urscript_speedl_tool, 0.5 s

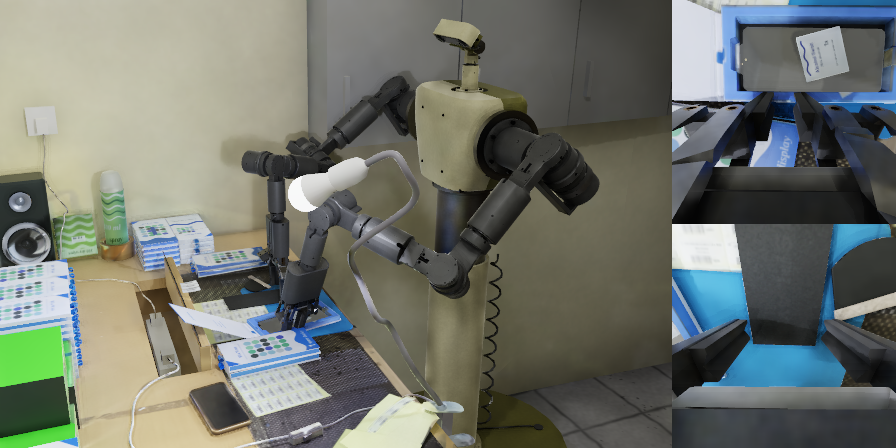R -150 839 1782, 1 100 -6, -36 6 93, 75. L -102 829 1560, -21 92 32, 84 0 54, 22. Camera 855, 0 34 94, 100 0 0

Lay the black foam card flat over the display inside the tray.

speedl(in_tool([-0.004, -0.005, 0.023, 0.00, 0.00, 0.00]), a=5) # right
rq_move(0) # right
speedl(in_tool([0.000, 0.000, 0.000, 0.00, 0.00, 0.00]), a=5) # left
rq_move(177) # left
